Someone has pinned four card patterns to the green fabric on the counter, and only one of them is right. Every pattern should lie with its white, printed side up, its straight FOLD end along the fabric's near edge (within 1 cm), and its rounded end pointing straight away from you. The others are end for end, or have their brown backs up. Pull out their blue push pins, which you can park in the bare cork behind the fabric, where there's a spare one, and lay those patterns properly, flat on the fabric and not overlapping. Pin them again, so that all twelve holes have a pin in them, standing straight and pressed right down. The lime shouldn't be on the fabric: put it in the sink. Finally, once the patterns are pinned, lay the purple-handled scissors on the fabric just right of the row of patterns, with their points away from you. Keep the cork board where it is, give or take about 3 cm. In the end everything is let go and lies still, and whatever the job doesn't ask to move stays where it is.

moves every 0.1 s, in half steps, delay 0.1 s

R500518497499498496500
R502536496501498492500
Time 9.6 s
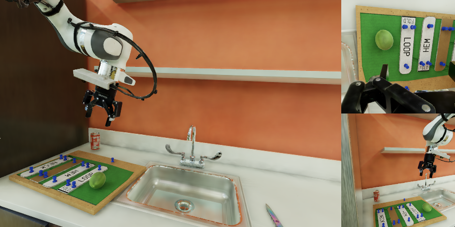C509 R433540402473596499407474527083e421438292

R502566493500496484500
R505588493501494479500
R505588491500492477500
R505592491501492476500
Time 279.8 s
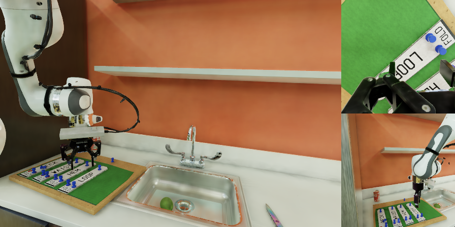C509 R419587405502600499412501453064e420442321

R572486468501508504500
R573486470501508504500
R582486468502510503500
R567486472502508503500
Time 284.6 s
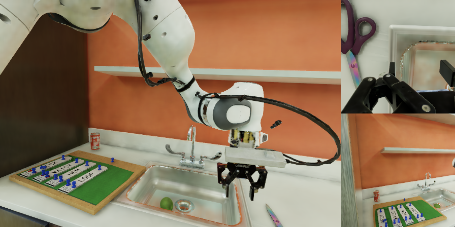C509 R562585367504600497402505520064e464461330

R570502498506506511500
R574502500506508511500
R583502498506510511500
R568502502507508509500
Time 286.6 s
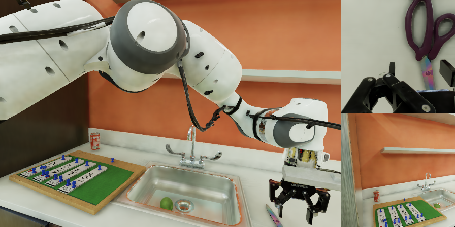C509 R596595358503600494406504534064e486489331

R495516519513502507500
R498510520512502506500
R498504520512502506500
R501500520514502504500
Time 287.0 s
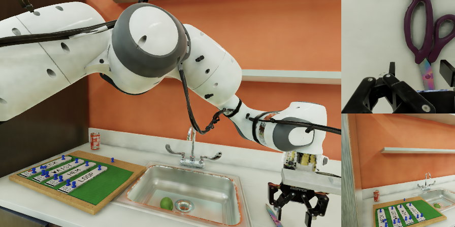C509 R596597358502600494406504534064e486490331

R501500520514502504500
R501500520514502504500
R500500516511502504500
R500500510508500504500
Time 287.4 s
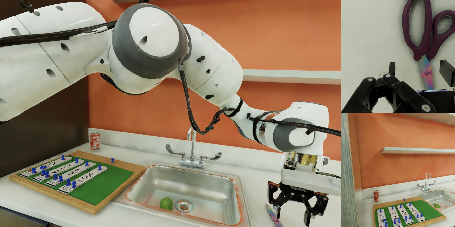C509 R596597360501600498407502536064e487490331

R498500504
R497500502
R493500501
R493500501
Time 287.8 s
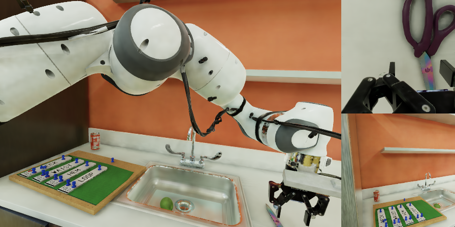C509 R597597361501600500407500536064e487491330

R494500499
R496498498
hold
hold
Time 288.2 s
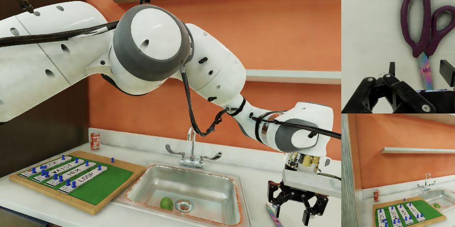C509 R596597361500600500406500535064e487491330

hold
R499478498
R500456497
R477426503496502501500
R452400507494506502500
R423416513491508502464
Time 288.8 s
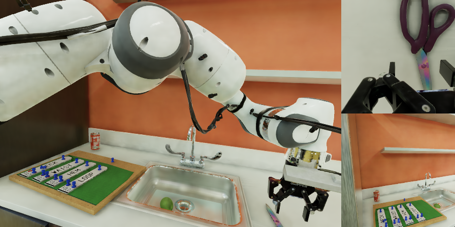C509 R596592362499600501406499535064e486489330

R399442514490512503464
R381472511487514503467
R396490498487512503476
R401496495486512501484
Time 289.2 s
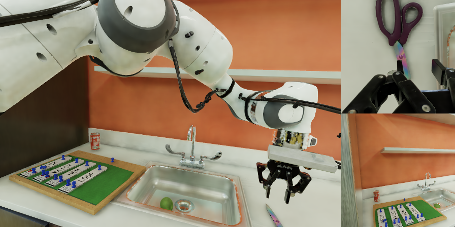C509 R583584368495600498408496538035e479479332

R404496495488514497493
R399494496488516497500
R415492496489512496500
R412490499489512496500
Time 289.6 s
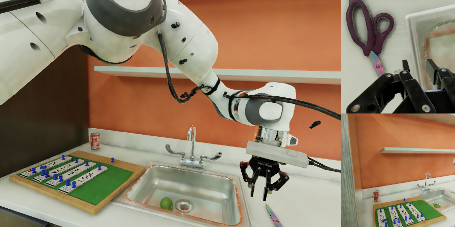C509 R573585370493600495410495542028e474473335

R409488498489512493500
R400490500488514494500
R416490498491512495500
R413490500491512495500
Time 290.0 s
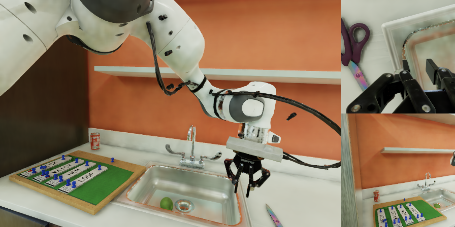C509 R561584373490599491412496547028e468468336

R412490499491512495500
R403492501491512495500
R419492498492510493500
R415492499492510493500
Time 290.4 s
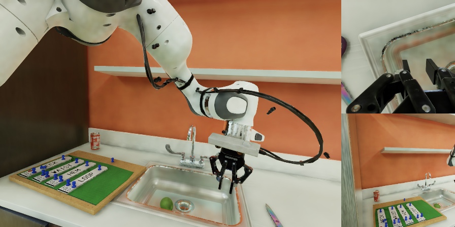C509 R549584377488599488414496551028e462463336

R412492499491512495500
R403492501491512495500
R421492497492510493500
R418490499493510495500
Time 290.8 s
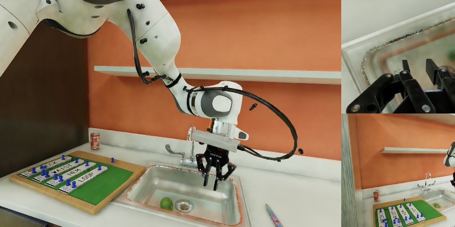C509 R536584380486598485417496555028e456459336

R415490499492512496500
R406492501492512496500
R421492497492510496500
R415492499492510496500
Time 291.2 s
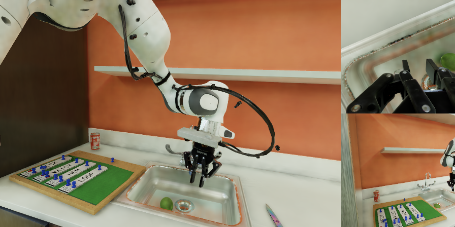C509 R524584383483597483419496559028e451457336

R410492500492510496500
R400490500490512497500
R413490497490510497500
R412490499492510499500
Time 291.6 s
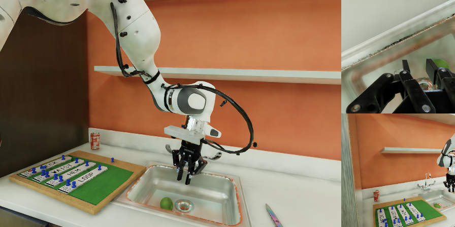C509 R513584387482597481422497563028e447454336

R406490498492510499500
R398490500491512502500
R412488496493510501500
R409488498493510501500
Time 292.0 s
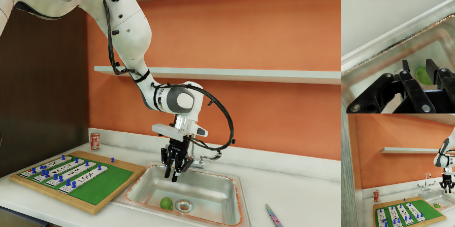C509 R503584389480596480424498566028e444453335

R405488499493512501500
R396490501491514502500
R410490500494512502500
R407490502494512502500
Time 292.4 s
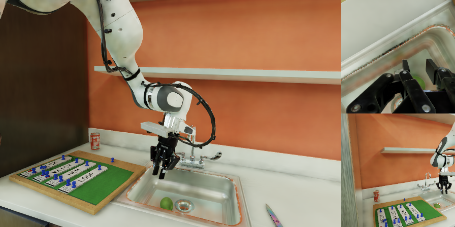C509 R490584393477595477427499569028e440451335

R403490503495514504500
R394492505494516505500
R409492501495514504500
R407492502495514504500
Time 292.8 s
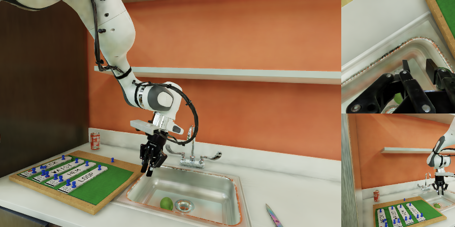C509 R478584396474593476431499572028e438450334

R404492502495514504500
R396490504494514505500
R412490499494512502500
R409490501494514502500
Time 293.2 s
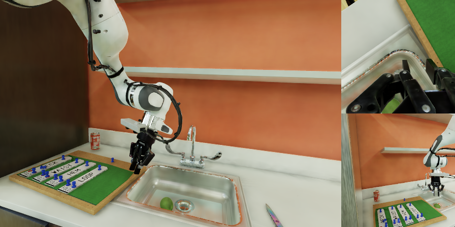C509 R468584399471592475433499575028e435450335

R406490501493514503500
R397492503494516505500
R415492499495514504500
R412492499494514502500
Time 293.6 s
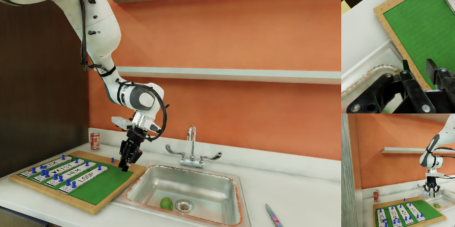C509 R456584402467591475437499578028e433450335

R410492500493514503500
R402492502494516505500
R416492498494512502500
R416492498494512502500
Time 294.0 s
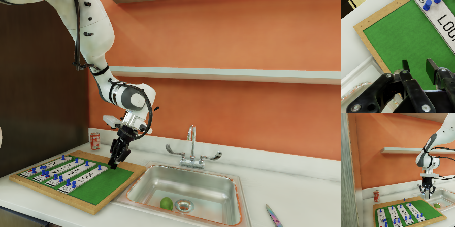C509 R442584406462589475441498581028e430450336

R412492499493514503500
R403494501493516503500
R421494497494514502500
R419496498494514502500
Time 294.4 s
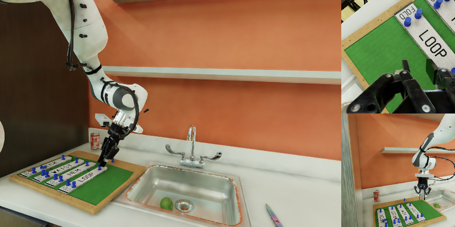C509 R430583409459587475445498583028e428450336

R416498501493514503500
R408500504493516503500
R425502499493514501500
R423504503493514501500
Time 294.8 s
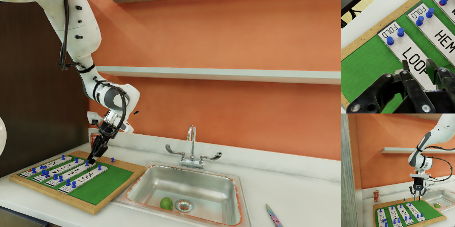C509 R420582411455586475448498585028e426450337

R421506507494514502500
R412506511494516502500
R429510511494514499500
R427510515494514499500
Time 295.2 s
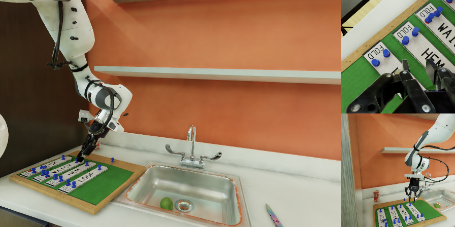C509 R406581413450583475452498588028e423450338

R424512520494514499500
R415514525496516501500
R432516521496514498500
R429516521496514498500
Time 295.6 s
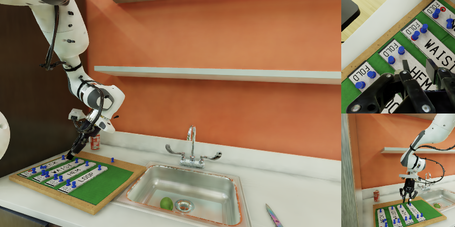C509 R394581416446581475456498590028e421451339

R428516522496516498500
R418514525496518501500
R432514521496514498500
R429516521496514498500
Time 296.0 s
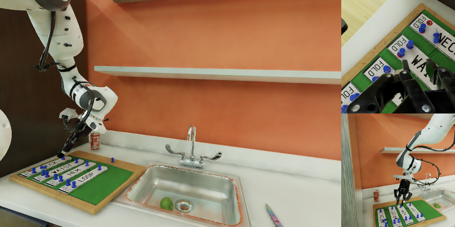C509 R382581420442578477460498592028e419453342

R426516523496516498500
R416516526496518501500
R434516520496516498500
R437522517496514498500
